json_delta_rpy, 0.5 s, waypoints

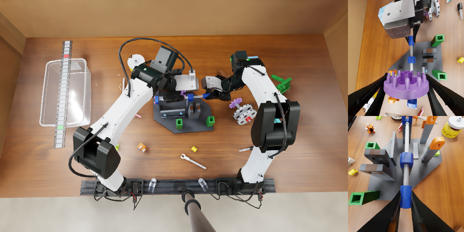R 372 -129 103, -6 62 -78, 100 7 -2, 20. L 363 -10 193, 22 -48 -85, -97 -6 -22, 72. Camera 29 18 894, 30 0 -95, -1 -100 -1

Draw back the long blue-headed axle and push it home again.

{"right": {"position": {"x": 3.5, "y": -53.1, "z": -3.3}, "rotation": {"roll": 0.5, "pitch": -0.4, "yaw": 0.5}, "grip": 0.00}, "left": {"position": {"x": 0.0, "y": 0.1, "z": -0.1}, "rotation": {"roll": 0.1, "pitch": 0.0, "yaw": 0.0}, "grip": 0.32}}
